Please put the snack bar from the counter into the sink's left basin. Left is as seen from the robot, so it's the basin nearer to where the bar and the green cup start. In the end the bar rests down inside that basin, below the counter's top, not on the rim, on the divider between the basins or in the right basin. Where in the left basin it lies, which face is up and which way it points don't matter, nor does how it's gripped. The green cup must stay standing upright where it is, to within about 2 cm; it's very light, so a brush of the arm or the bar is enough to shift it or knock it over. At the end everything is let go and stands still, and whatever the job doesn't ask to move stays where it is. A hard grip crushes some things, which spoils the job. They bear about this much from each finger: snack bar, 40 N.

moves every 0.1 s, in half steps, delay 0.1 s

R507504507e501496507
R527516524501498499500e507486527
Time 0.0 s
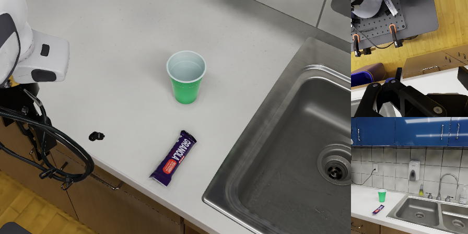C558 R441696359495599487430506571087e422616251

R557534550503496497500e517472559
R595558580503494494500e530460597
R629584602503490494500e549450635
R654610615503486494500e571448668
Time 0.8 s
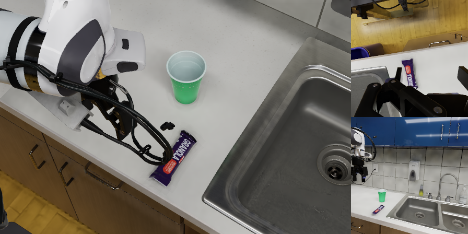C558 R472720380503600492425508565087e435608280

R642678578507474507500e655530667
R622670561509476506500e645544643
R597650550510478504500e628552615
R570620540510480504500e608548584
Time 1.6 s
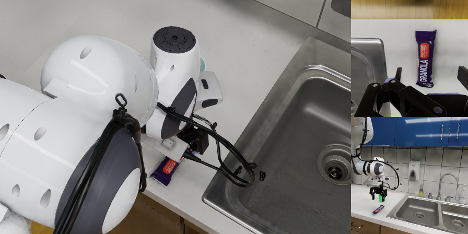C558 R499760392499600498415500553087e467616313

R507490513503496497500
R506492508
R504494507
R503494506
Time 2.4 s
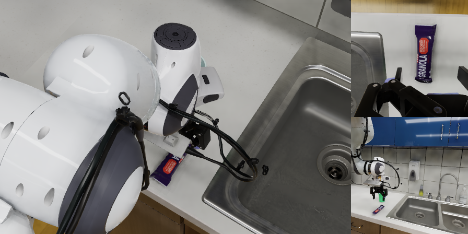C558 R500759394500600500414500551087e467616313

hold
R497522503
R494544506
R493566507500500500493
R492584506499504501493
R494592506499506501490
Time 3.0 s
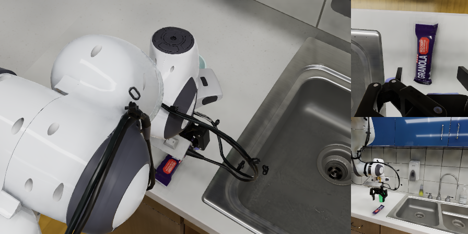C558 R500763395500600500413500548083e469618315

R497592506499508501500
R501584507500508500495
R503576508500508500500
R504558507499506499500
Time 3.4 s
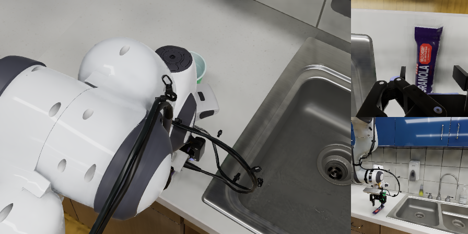C558 R499775394499600500413499548076e474623321

R504544507499506499500
R504530507499506499500
R506522506499508499500
R506516503499508499500
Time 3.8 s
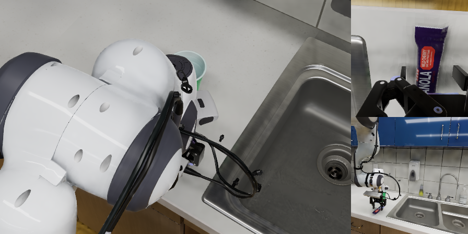C558 R499780395499600500412499548075e477626325

R506512503499508499500
R504512501499506499460
R504512501499506499460
R504512501499506499460
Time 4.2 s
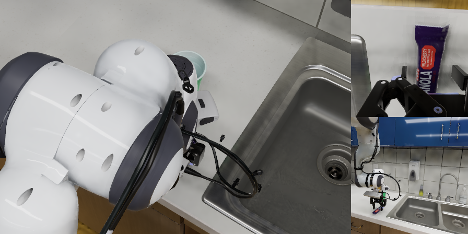C558 R499781395499600500413499549068e477627325

R501510501499506499460
R501508501499504499460
R501504501499502499460
R500502500500500500465
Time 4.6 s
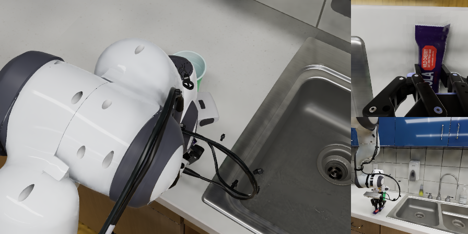C558 R499782395500600500414500551035e477628326

R499502499500500500465
R499502499500500500465
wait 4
R500486497
R501472499
R506444497
R513418496
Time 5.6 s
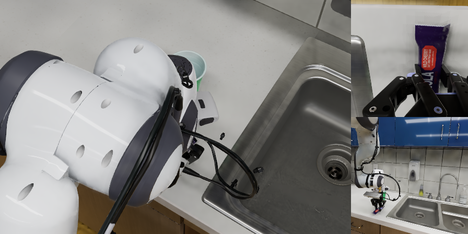C558 R500782396500600500414500551034e477627326

R527394490
R539380483
R530402479
R514432480499496504490
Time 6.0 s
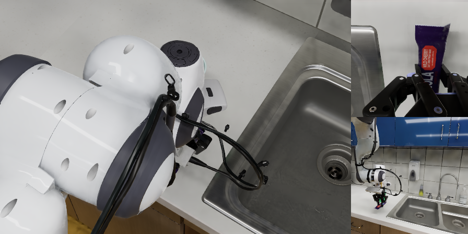C558 R505771397502600501415501553034e474623321

R496462482497494506490
R486480483497494506490
R483486483497494506490
R486486483497496506490
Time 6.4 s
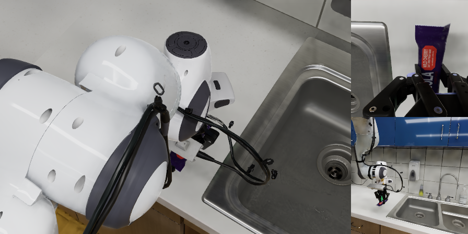C558 R507766396502600501415501553034e473621318

R490484485
R496486487
R499488490
R499494496
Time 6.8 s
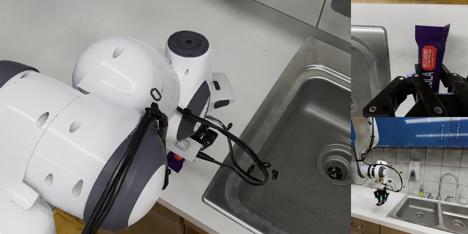C558 R506765395500600500414500551034e473620317

hold
hold
hold
hold
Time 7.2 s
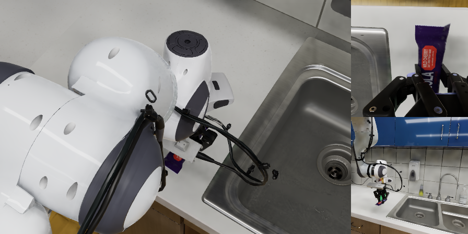C558 R505764394500600499414500551034e472619316

hold
hold
hold
hold
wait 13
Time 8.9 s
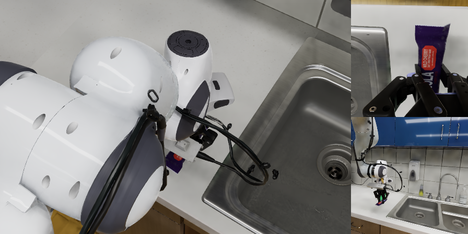C558 R506764395500600500414500551034e472619316

hold
R525488494
R551476491
R578474487
R595476481
R596480477
R595492478
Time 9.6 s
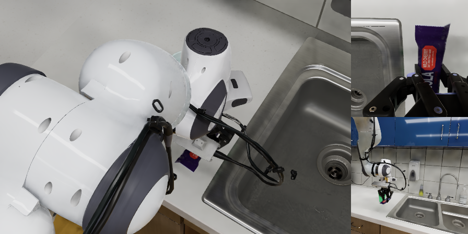C558 R516761394501600500415501553034e474620315

R593502479500494503490
R589508484499494504490
R592516484499494504490
R593518485499496504490
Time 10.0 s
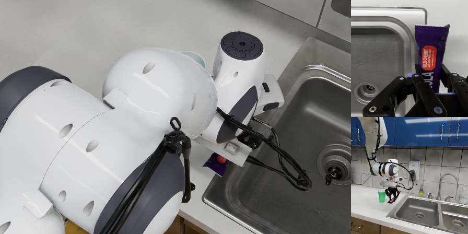C558 R530761391501600501415501553034e479621314

R589520487
R592522487
R592524487497494503490
R590526488497494503490
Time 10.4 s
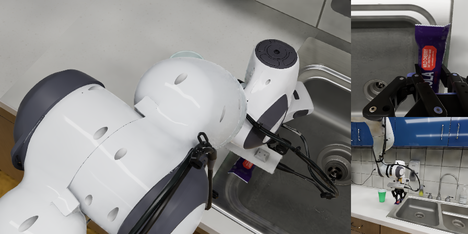C558 R544763389501600501415501553034e485626315

R592530487497494503490
R595532487499494501490
R592534487499494501490
R593540485499494501490
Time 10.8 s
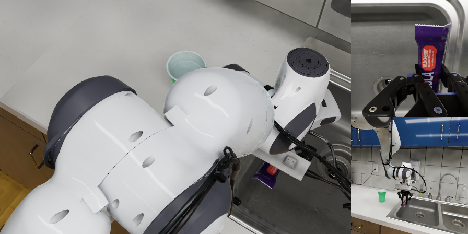C558 R557767387501600500415501553034e492631316

R593544485497494503490
R589546487497494503490
R585556488499494501490
R579566488
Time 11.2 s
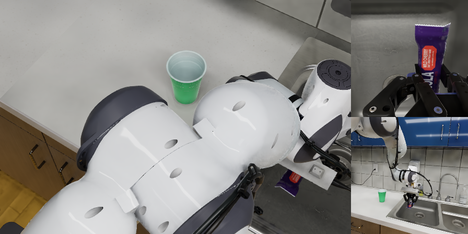C558 R569773385500600500415500553034e499639318

R573570488499494501490
R562580491499494501490
R554588491499494501490
R545588494497494500490
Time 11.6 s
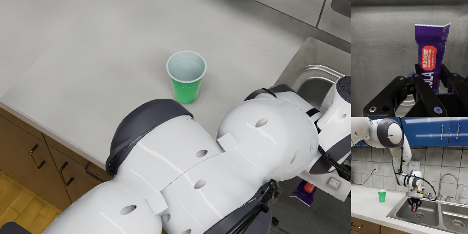C558 R578783383500600501415499553034e506649319

R537594494499494499490
R531594497499494499490
R528590497500494497490
R525566500500494497490
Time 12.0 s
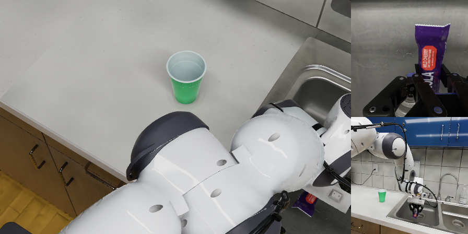C558 R580796383498600500415498553034e510659321

R523558500500494494490
R521548501500494494490
R520542500500494494490
R517538500499494496490
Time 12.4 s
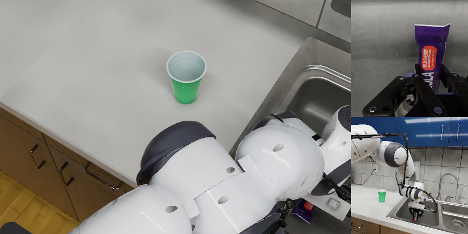C558 R581805383498600500415498553034e512667323

R516528498499494496490
R516524498499494496490
R516520496500494494490
R516520496500494494490
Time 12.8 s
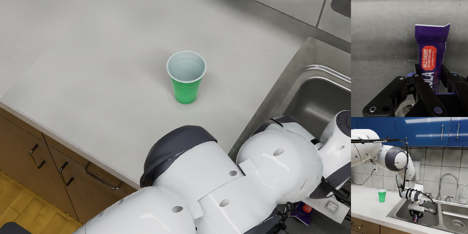C558 R582810383498600500416498553034e513671323

R514522494499494496490
R513520496499494496490
R513518496499492496490
R513514496499492496490
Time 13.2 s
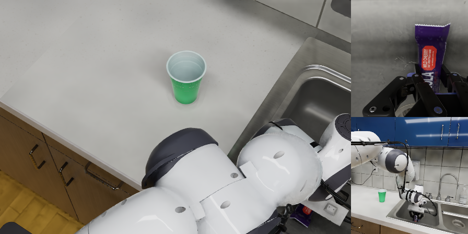C558 R582812383498600500416498554034e513673324

R513510496499494496490
R513506496499494496522
R511504494499494496522
R511502494499494496522
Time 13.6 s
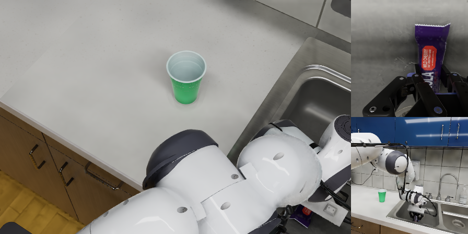C558 R582814383498600500415498553037e513674324

R510502493499494496516
R508502494500494497507
R504502496
R503502497
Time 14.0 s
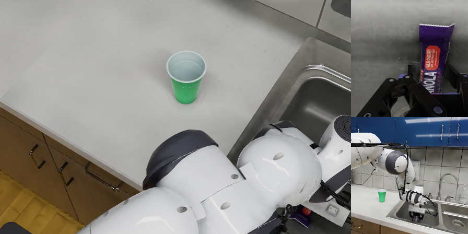C558 R583814383499600500414500551056e513675324

hold
hold
hold
hold
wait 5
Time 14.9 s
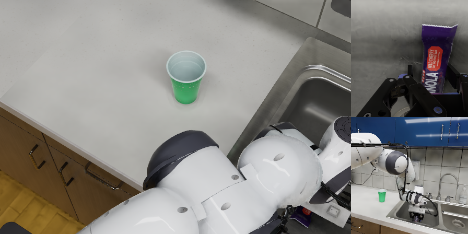C558 R584814382500600500414500551056e514675324

hold
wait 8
R500476500500502500515
R499452499500500500515
R497408497500500500528
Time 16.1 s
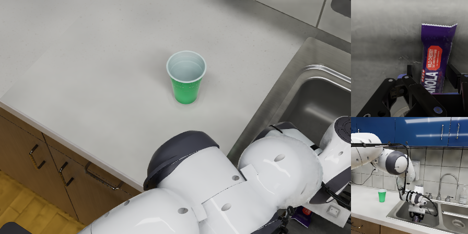C558 R584813383500600500414500551063e514674323

R491370492499500501518
R480342480497500503516
R470326468494500503509
R464368465494500506500
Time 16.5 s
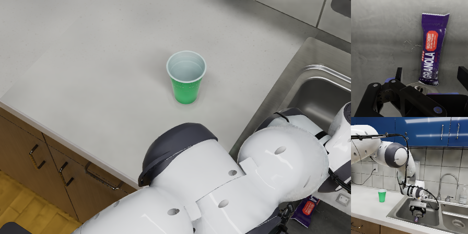C558 R587798385502600502414501551087e512665321

R452372452494500506500
R443374444494502506500
R449406449496502507500
R456436459496502507500
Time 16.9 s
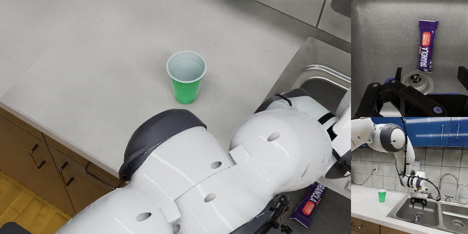C558 R585780382503600501414502550087e508650317

R462466471497502506500
R466488480497502506500
R470494488499502507500
R476494490
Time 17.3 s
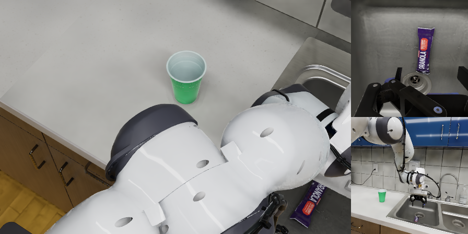C558 R583774378502600500414502550087e505644315

R483490492
R489488494
R496490496
R500494497
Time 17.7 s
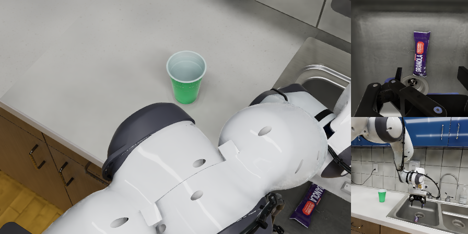C558 R580774378500600500414500551087e504643314

hold
R501504499
R503506500
R503504500
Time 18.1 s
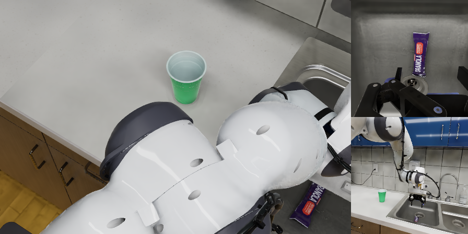C558 R580773377499600500414499551087e504642314

R504504501
R504504501
R504504501
R504504501
R504504501
R504504501
R504504501
R503502503
R503502503
R504502504
R504502504
R504500504
R504500504
R503500503
hold
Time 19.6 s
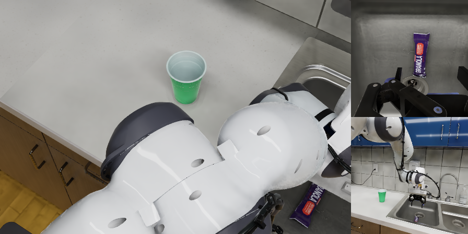C558 R580773377499600500414499551087e504642314

hold
hold
hold
hold
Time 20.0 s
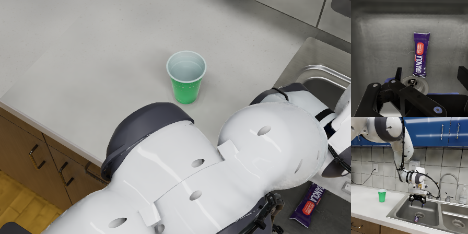C558 R580773377499600500414499551087e504643314

hold
hold
hold
hold
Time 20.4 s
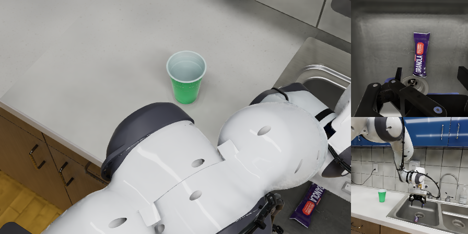C558 R580773377499600500414499551087e504643314

done
